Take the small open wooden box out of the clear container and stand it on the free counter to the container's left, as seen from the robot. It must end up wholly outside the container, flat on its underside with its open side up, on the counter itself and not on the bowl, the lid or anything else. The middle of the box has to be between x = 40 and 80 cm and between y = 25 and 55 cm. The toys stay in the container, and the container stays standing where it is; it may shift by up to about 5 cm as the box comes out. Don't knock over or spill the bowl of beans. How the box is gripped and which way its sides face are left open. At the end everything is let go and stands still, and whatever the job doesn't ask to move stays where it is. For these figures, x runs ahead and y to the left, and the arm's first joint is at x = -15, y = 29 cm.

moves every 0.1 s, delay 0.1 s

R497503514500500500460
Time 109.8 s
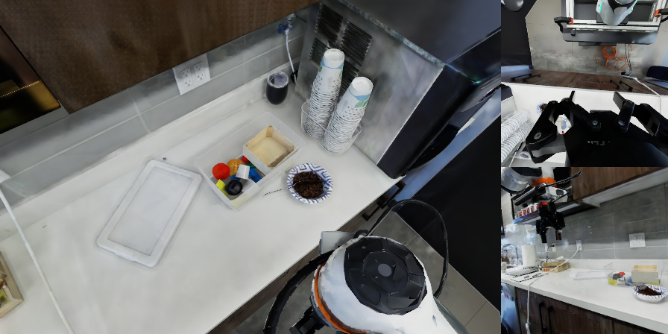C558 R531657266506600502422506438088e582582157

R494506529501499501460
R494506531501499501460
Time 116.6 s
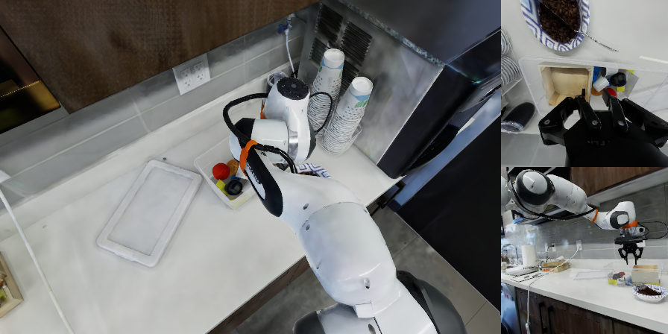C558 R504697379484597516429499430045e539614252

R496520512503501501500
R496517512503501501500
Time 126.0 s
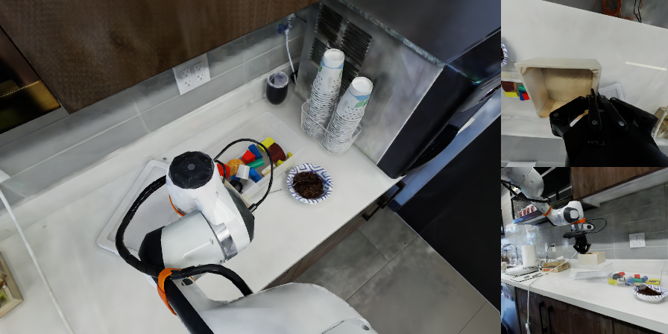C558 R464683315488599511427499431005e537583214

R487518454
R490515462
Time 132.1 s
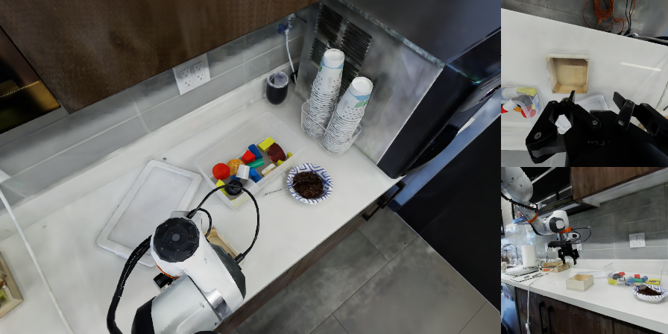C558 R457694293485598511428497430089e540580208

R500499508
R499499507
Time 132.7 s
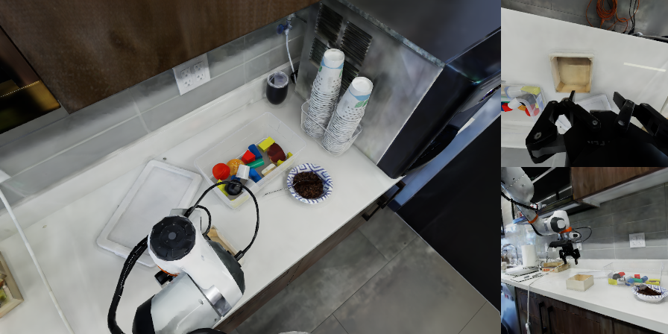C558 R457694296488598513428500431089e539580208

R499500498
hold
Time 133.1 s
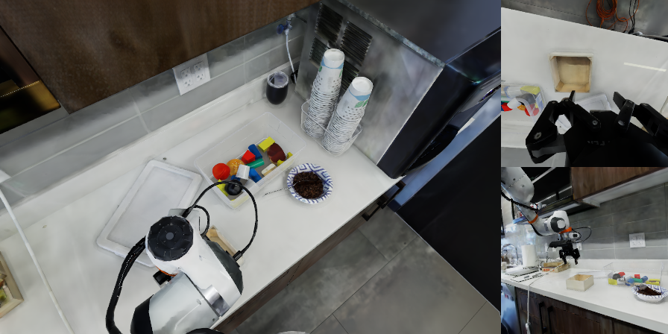C558 R457694296488598513428500431089e539581208

hold
hold
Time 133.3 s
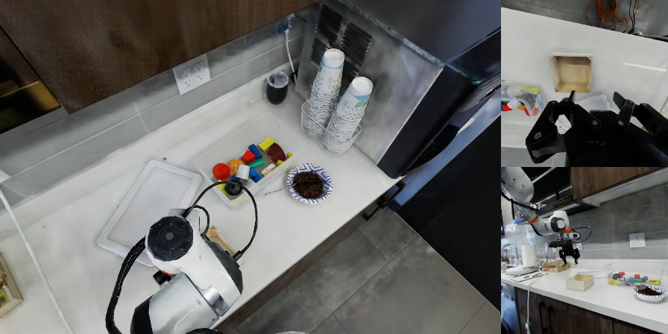C558 R457694296488598513428500431089e539581208

hold
hold
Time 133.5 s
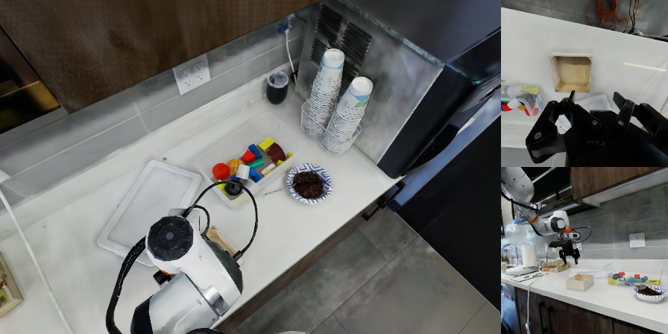C558 R457694296488598513428500431089e539581208

hold
hold
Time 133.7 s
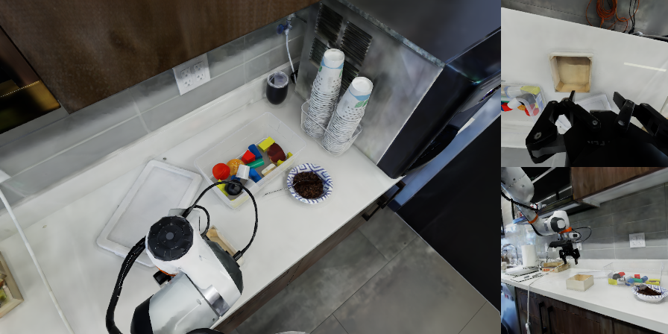C558 R457694296488598513428500431089e539581208

hold
hold
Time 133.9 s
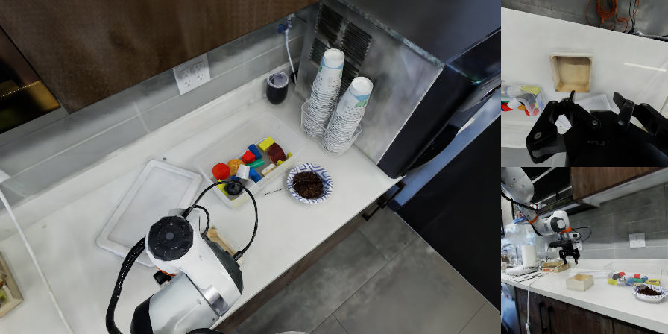C558 R457694296488598513428500431089e539581208

hold
hold
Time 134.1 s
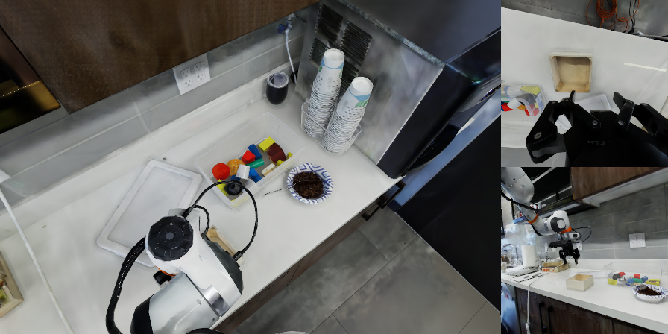C558 R457694296488598513428500431089e539581208

hold
hold
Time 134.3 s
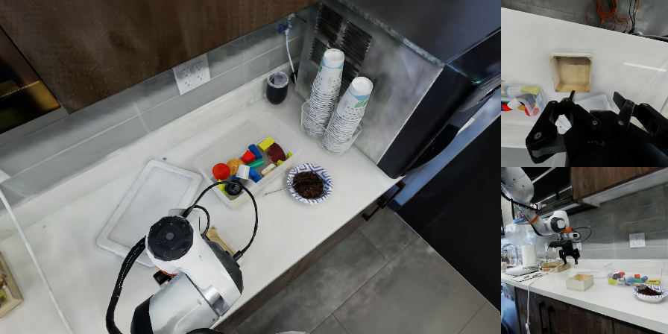C558 R457694296488598513428500431089e539581208

done
